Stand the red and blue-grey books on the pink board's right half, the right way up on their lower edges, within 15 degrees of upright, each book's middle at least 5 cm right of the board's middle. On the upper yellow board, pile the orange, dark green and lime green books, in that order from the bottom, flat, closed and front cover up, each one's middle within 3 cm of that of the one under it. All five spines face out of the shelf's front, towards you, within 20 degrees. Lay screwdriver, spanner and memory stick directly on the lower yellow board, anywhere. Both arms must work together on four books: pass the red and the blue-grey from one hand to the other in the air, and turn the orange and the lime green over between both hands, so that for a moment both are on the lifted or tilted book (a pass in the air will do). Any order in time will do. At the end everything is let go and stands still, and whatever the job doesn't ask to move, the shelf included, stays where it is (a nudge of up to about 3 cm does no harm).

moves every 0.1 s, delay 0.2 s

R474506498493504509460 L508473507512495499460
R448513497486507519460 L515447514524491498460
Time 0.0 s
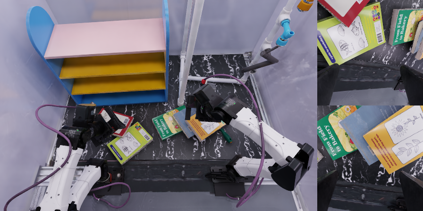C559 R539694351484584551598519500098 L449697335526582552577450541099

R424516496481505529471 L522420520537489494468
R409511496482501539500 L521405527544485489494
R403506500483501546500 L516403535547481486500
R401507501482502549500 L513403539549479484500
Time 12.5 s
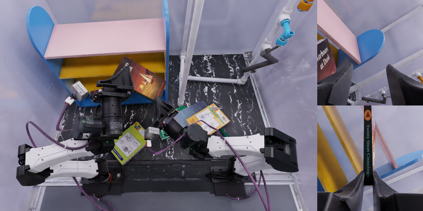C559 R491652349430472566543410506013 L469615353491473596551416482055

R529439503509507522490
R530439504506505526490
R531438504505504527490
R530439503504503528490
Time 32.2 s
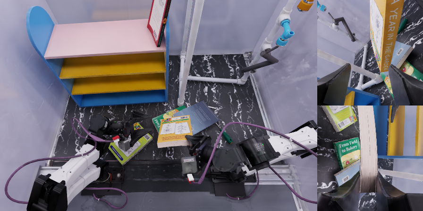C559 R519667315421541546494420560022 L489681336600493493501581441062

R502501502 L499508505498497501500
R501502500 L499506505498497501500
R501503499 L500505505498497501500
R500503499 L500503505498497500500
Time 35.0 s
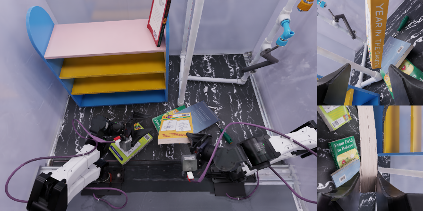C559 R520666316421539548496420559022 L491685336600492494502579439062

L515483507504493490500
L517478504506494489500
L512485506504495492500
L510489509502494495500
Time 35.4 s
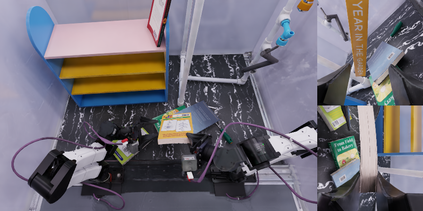C559 R520667316421539548496420559022 L497689334599487494506576436062

L508487509503494496500
L509483506504496495500
L510483507504496496500
L511484508505496496500
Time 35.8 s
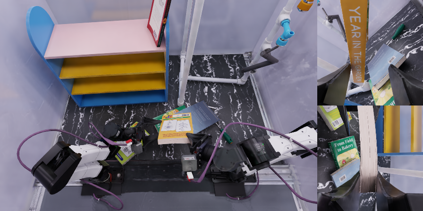C559 R520667316421539548496420559022 L500690334599487496508575434062

L511484508505497497500
L510487508504497497500
L507488508504497497500
L505489507504497498500
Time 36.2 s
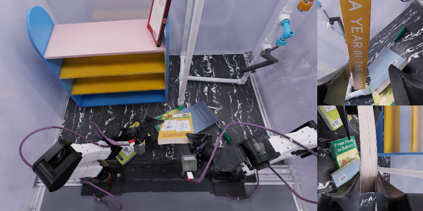C559 R520667316421539548496420559022 L503689335599485497509575434062

L503488506505497497460
L503486506505497497460
L502487505505497497460
R500495502 L503491501504500498474
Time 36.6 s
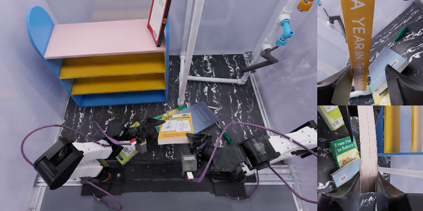C559 R520667315422540547495420560022 L504689336599485499510574434038

R500495502 L503491500504500498477
R500496501 L502492499502501499478
R500497501 L502493499501501499478
R500497501 L502495498500501499479
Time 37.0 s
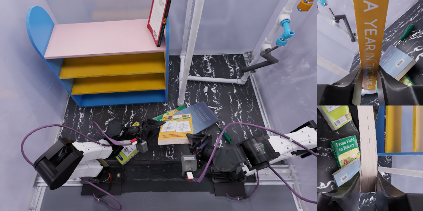C559 R520667316422540548496420560022 L504688337599484501513577437022

R500497501 L501496497
R499498500 L500497497
R499498500 L500497497
R499498500 L500498497
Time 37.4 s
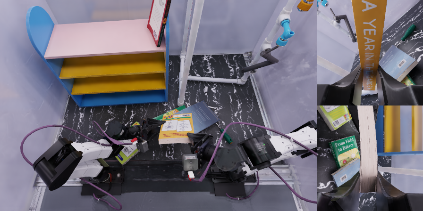C559 R520667316421539548497420560022 L504687337599484501513577437021

R499498500 L500498497
L500498497
L500498497
L500498497
R499498500501500500535 L501498497
R499499500500500500535 L501498497
R500499500500500500532 L500498497
R501504498 L497495504502499498490
R501505498 L496494507503497498490
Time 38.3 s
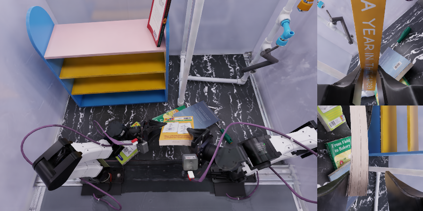C559 R520665316421537549498418558056 L505688335599485498509575434021

R501505498497500498500 L497494506504497498490
R501504498 L497495505504498498490
R501504498 L498495505504498498490
R502504499 L498495505503498498490
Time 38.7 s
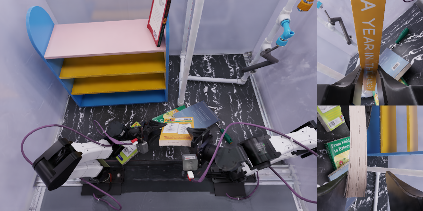C559 R520665316421537549498418558056 L505688335599485497509575434021

R518498490 L499497503502498499490
R532490480 L500499502
R538494483500503500500 L500501502
R539504497502511500500 L500501502
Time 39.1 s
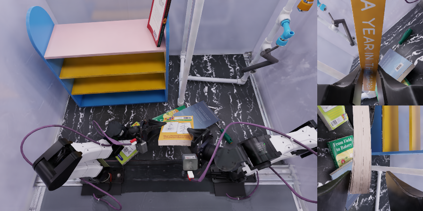C559 R522664312420539545495420560056 L505686335599484497511576436021

R538518515505519498500 L498497504497498498490
R537520519507521497500 L496493506493497496490
R533535527511527500500 L492485511488494492490
R530550539515535502500 L489479514482493489490
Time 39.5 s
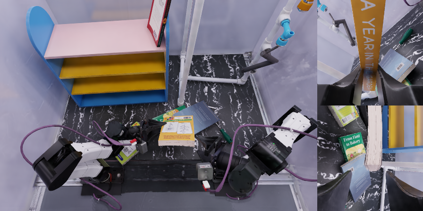C559 R531667308423542548497422563056 L504686336598483498512577437021

R522567549521542500500 L486472517475490484490
R515573550525544496500 L483466518470489481490
R504571545521542493500 L482464519466488477490
R496571539515540492500 L481465520464488476490
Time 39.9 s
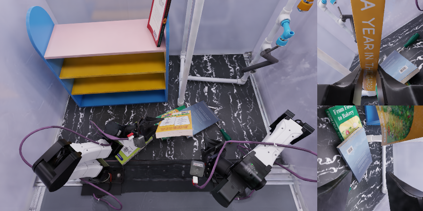C559 R537683316445539574510415552056 L502681339597475507522566428021

R491571539509538495500 L482470521463487475490
R489571540506536496500 L483475520462487475490
R486560532505526499500 L484479519461487474490
R481548523504516502500 L486484517461488474490
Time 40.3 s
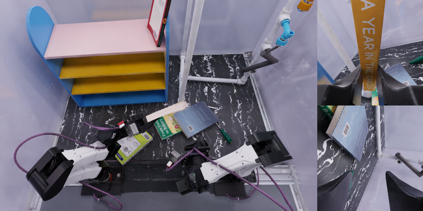C559 R538707329492531595512406532056 L497671344588460527542538418021

R478533513503506505500 L486488517461488474490
R478525508503501504500 L485490517462488474490
R485514506503499502500 L483491515463487473490
R493505505504499499500 L482491512465487472490
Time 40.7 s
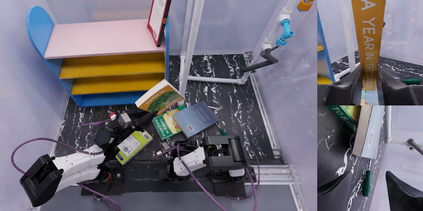C559 R532725336512531594519406528056 L492665347571454553558495419021

R500497505504498497500 L481493510466487472490
R502494505504498495500 L480496509467488472490
R503493505504498495500 L479498508467488471490
R504493505504498494500 L479500506468488471490
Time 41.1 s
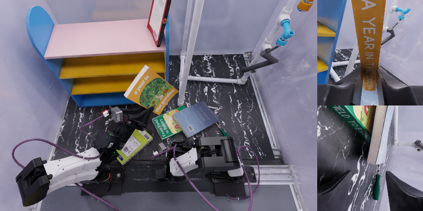C559 R529728336511531594523407528056 L487663350551458575561457434021

R504493504503498495500 L479502505469488470490
R505495504503499495500 L479503505470487471490
R505496502502499496500 L479504508472487470490
R505498501501500497500 L479503510474487470490
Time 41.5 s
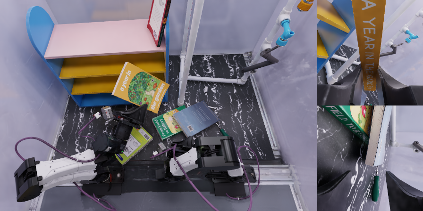C559 R529727337511529595521406526056 L481661350532468589553428455021

R505499500500500497500 L479502516477487469490
R505500500500500497500 L479500520478487469490
R505501500 L481503525481489472490
R503501500 L482507529483490476490
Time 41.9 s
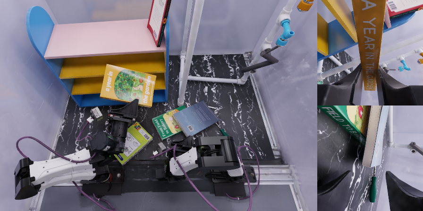C559 R529726337511527596519405525056 L471657354506483598525405482021

L489514525485494483490
L497519519487498488490
L506519510490503494490
L510516504493506498490
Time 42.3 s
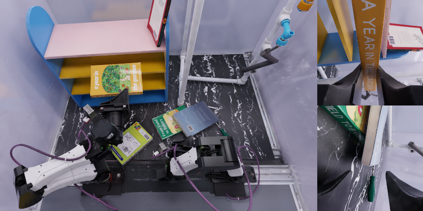C559 R530726337511527596518405525056 L462655362488494599503400495021

L512512501495506500490
L511508500496506501490
L509506500497505501490
L509505500497505501490
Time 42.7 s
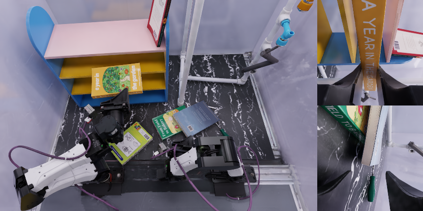C559 R530726337511527596518405525056 L463658363489498599500400498021

L508504500498504501490
L505504500498502501490
L502502500
hold
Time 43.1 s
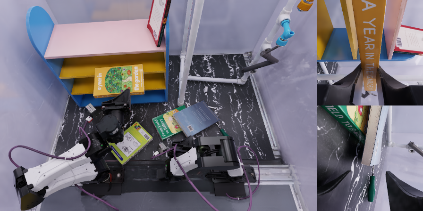C559 R530726337511527596518405525056 L465659363493501600500400501021

L499498500
L499497500
L499498500
L499498500
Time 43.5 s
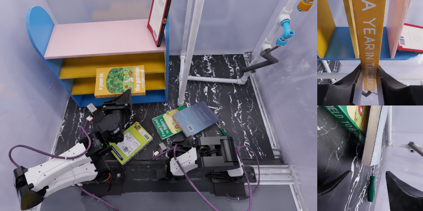C559 R530726337511527596518405525056 L465659363494502600501400502021

L498498500
L498498500
L498498500
L499498500
L499498500
L499498500
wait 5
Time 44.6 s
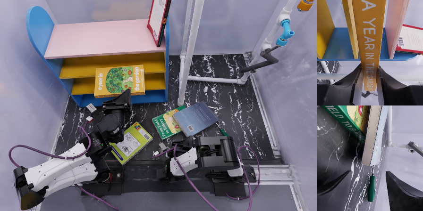C559 R530726337511527596518405525056 L465659363493501600500400501021

L504502513497502500490
L508504527495503500490
L508505540495504500490
L508509545495505501490
L510509539497507501490
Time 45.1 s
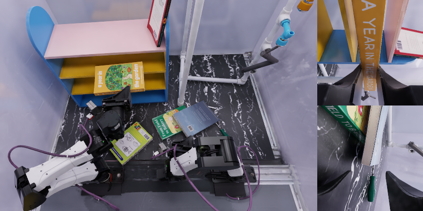C559 R530726337511527596518405525056 L464658370489503599500400503021

L510502537500508499490
L508492534503507496490
L505485533505506495490
L505484525505505496490
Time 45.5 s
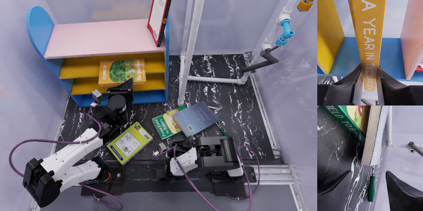C559 R530726337511527596518405525056 L466666384491511599504401511021

L505489518505505496490
L505492513505505497490
L503494512505504497490
L502495511505503498490
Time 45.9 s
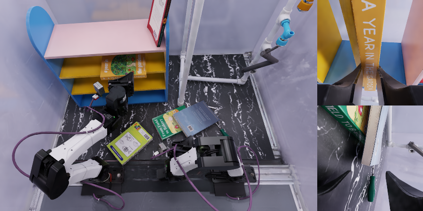C559 R530726337511527596518405525056 L466666391492511599503401511021

L502494507504502498490
L501496503504502499490
L501499501503502499490
L500502500503502499490
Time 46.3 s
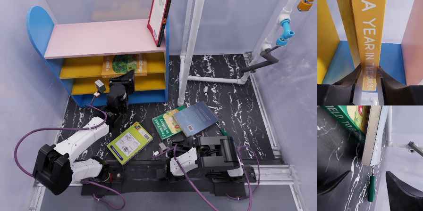C559 R530726337511527596518405525056 L466667394494510599501400510021

L500505500503502500490
L499508499
L499509499
L499508499
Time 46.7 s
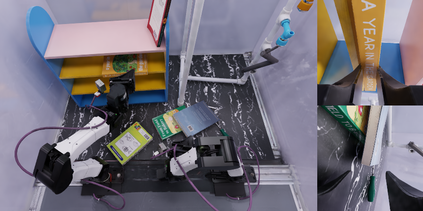C559 R530726337511527596518405525056 L467666394494508599500400508021

L499505499
L499505498
L499505498
L499504498
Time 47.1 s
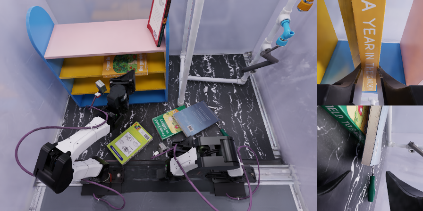C559 R530726337511527596518405525056 L467667395494508600500400508021

L499504498
L500503498
L500503498
L500503498
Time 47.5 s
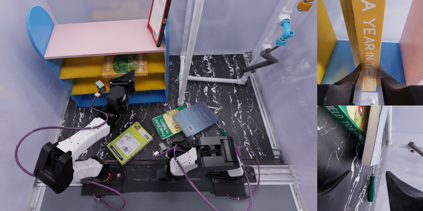C559 R530726337511527596518405525056 L466667395495506600499400506021

L500503498
L500503499
L500503499
L500503500
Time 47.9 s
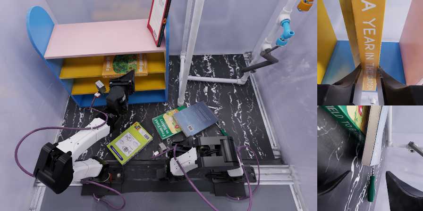C559 R530726337511527596518405525056 L466667394496506600500400506021

L500503500
L500503500
L500503500
L500503500
L501503500
L501503500
L500503500
L500503501
L500503501
L500503500
L500503500
L500503500
L500503500
L500505500499500500540
L500507500499500500540
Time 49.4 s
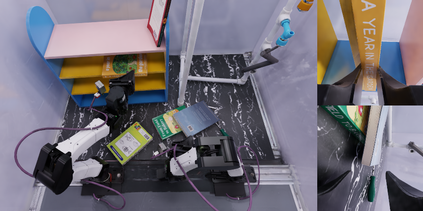C559 R530726337511527596518405525056 L466667394496506600500400506021

L500507500499500500540
L500507500499500500519
L501507491499500500515
L501507482499500500509
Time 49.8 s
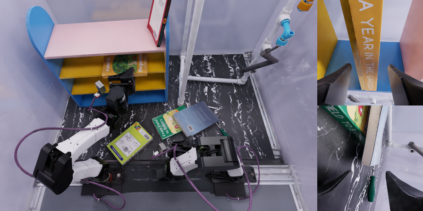C559 R530726337511527596518405525056 L466667394496506600500400506066

L501505474
L502501470
L501502470
L499506471498497500500
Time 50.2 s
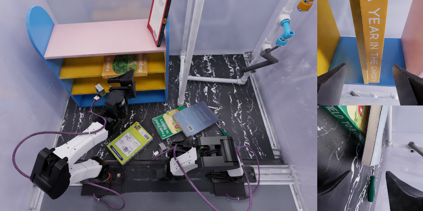C559 R530726337511527596518405525056 L467668389498506600501400506075

L495508481497497516522
L491508490496497531522
L488508498496497544516
L490505501496499552500
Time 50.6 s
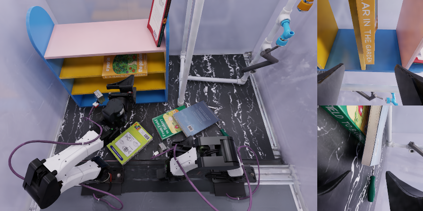C559 R530726337511527596518405525056 L468666380499504600504400504089

L489497502497500555500
L488493501498500556500
L488494501498500557500
L487497501497500557500
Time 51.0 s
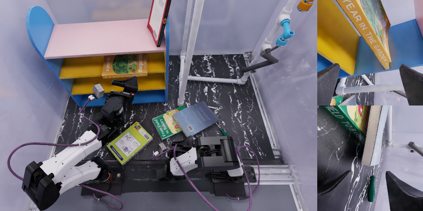C559 R530726337511527596518405525056 L465667379498506600552415507097

L487497501497500558500
L488497501497500558500
L490497500497500554500
L491497500497500549500
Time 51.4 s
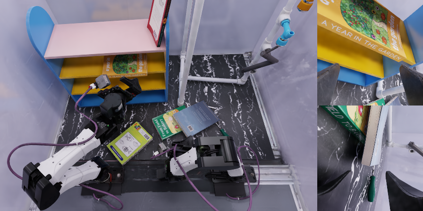C559 R530726337511527596518405525056 L461666380496506600588452506097

L493496501498500539500
L494495501499499530500
L496495501500499519500
L498494501500499511500
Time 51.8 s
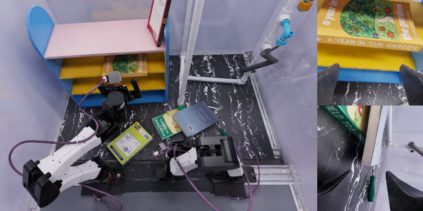C559 R530726337511527596518405525056 L459667379496507600600491505097

L500494501500498506500
L501494501501498503500
L501493501
L501493501
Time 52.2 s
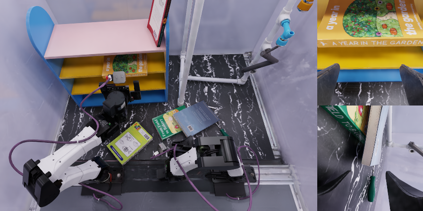C559 R530726337511527596518405525056 L459667379496508600600501504097

L501493501
L501495501
L501497501
L500499501
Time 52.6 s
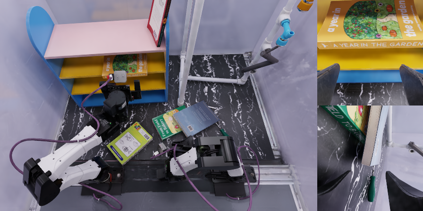C559 R530726337511527596518405525056 L459665379494507600600502506097

hold
hold
hold
R501502505 L500498510
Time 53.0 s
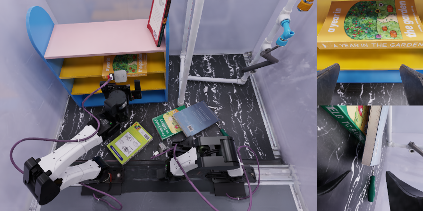C559 R530726337511527596518405525056 L459665380494507600600502506097

R502503510 L499498520
R502503510 L499498519
R505501514 L499499520
R504499516 L501500517
R504497518 L501497519501503499500
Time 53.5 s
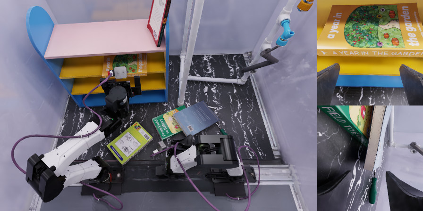C559 R530728340512529595517405526056 L458666384492507599600502508097

R501495518502498502500 L500498519
R499494515503498502500 L501499516
R498493510503498502500 L501499510
R499493509503498501500 L500498510
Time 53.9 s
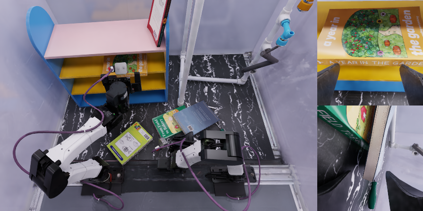C559 R532730345513530594517406528056 L458666389493507599600502507097

R501493509504498501500 L500499510
R504493510504499501500 L500500512
R503493511504500502500 L500501513
R502492509504500503500 L499502511
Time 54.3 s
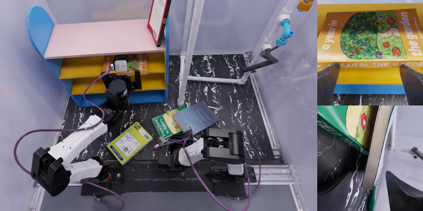C559 R531730347512531594515405529056 L459665391493506600600501507097

R502492506504499503500 L499502508
R502491503504499503500 L499503505
R502492502503500502460 L499503504
R503492501503500503460 L499503504
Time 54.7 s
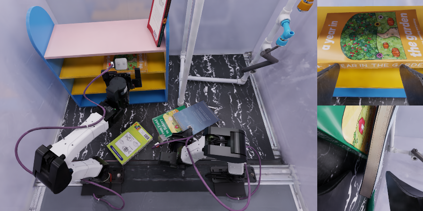C559 R531730349511530595515405528056 L459664393493506600600501507097

R504492501503501502460 L499502504
R503496500501500503477 L500503503
R502500500500501503479 L500503502
R501505499498500503481
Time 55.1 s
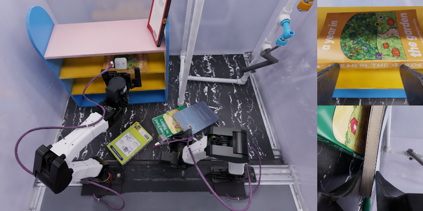C559 R531727349511526596514404524020 L458665394494506600600501506097

R500506499498500503481
R500506499498500503482
R499505499498500502490
R498505499497500502490
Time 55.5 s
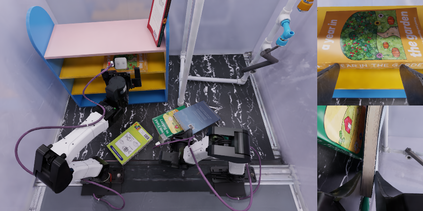C559 R532726349511525596515404523019 L458665394494506600600501505097

R498505499497500502490
R498504499498500502490
R499504499
R499504499
R499504499
R499504499
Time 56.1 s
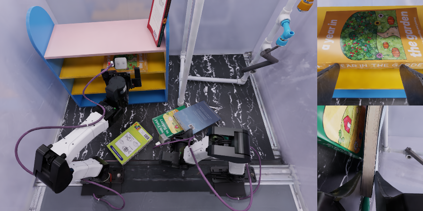C559 R532726349511525596515404523019 L458665394494506600600501505097

R499504499
R498504500
R498504500
R498503500
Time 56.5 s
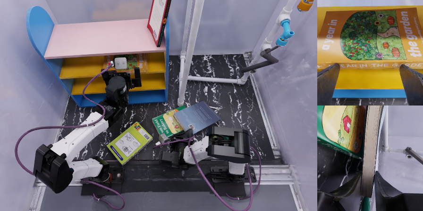C559 R532727349511525596516404523019 L458665394494506600600501505097

R498503499
R498503500
R498503500
R498503500
R498503500
R498503500
R498503500
R499503500
R498503500
R499503500
R499503500
R498502500
R498488498501500500490 L501500482499500499500
R498473497503500499490 L502500464500500498500
R499459496505500497490 L502499448500501486500
R499446495508500497490 L502496440502502474500
R501436496512500497490 L499495445502501463500
R504429497516500494490 L500500452501502457500
